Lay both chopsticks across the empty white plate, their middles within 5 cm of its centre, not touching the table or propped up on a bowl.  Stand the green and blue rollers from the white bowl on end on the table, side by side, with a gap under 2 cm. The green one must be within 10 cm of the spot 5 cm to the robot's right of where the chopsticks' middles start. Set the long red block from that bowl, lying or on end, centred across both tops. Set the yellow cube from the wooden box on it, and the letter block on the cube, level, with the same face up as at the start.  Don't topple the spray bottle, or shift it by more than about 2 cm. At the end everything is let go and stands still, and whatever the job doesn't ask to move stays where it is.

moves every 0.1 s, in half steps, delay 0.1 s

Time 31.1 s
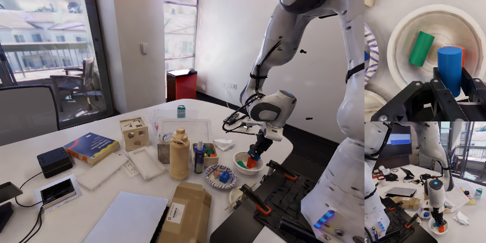C528 R593643424485598512586507551030e588478385

R506476528526464535490
R508482530526464537490
R514486533526464535490
R516490535526462535490
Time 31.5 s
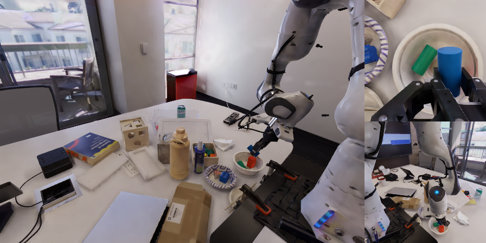C528 R592639428463591518573516566030e595475384

R520494539528464534490
R521498545528464534490
R527506555528464532490
R532518562528464530490
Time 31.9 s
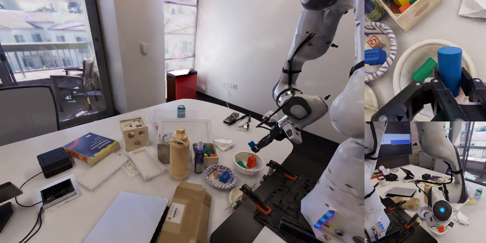C528 R592635432442579520556521580030e603475386

R542532574526464531490
R549544583526464533490
R555560587526464533490
R559576589526464533490
